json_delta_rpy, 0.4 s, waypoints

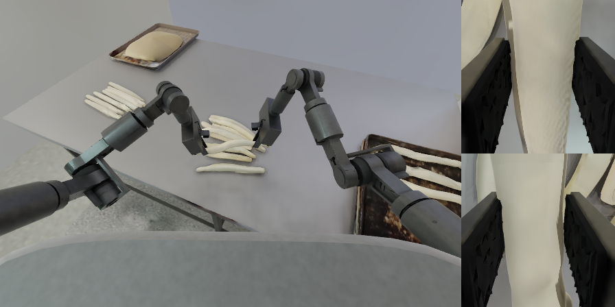R 601 -94 154, 1 27 -96, 100 -4 0, 25. L 575 126 137, 5 -24 -97, -98 -18 0, 26. Base. Camera 63 -2 808, 59 2 -81, 1 -100 -1

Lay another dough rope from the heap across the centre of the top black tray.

{"right": {"position": {"x": 0.2, "y": 0.2, "z": 0.8}, "grip": 0.24}, "left": {"position": {"x": -0.1, "y": 0.1, "z": 0.3}, "grip": 0.25}, "base": {"forward": -1.4, "left": -3.7, "turn_left": -0.5}}
